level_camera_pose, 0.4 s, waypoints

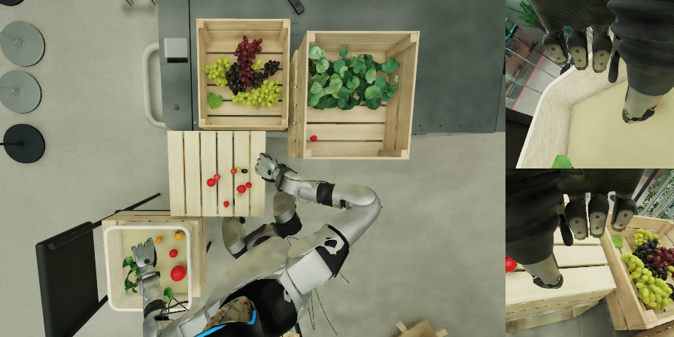R 52 727 -66, 12 99 -12, -92 16 36, 45, tips -18 63 142, -17 126 146, -20 81 88, -31 82 80, -48 89 77. L -424 758 -402, -34 92 -18, -23 10 97, 44, tips 4 64 143, 3 124 144, 11 84 89, 24 88 82, 39 94 78. Camera 987, 0 99 -10, 100 0 0
R513682233512599488408516536045t500500500i500500500m500500500r500500500l500500500 L394689149466592482477510597044t500500500i500500500m500500500r500500500l500500500

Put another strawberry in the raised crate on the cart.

R507685228512599490406515531050i500499500 L397680157475596490492508599049
